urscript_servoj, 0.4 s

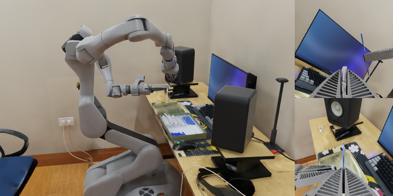R joints 45 -40 -131 -113 104 -23 11, 515 82 263, 24 65 -72, 94 -34 0, 1. L joints 59 66 97 -122 -48 -66 42, 491 126 193, 96 -27 11, -28 -77 57, 11. Camera 108 -1759 819, 13 93 -34, 99 -13 0
servoj([0.7781, -0.6918, -2.2865, -1.9802, 1.8138, -0.4013, 0.1994]) # right
rq_move(253) # right
servoj([1.0236, 1.1557, 1.6902, -2.1257, -0.8342, -1.1440, 0.7395]) # left
rq_move(232) # left

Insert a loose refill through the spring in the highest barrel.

servoj([0.6946, -0.6989, -2.2309, -2.0803, 1.8423, -0.2014, 0.0414]) # right
rq_move(255) # right
rq_move(255) # left
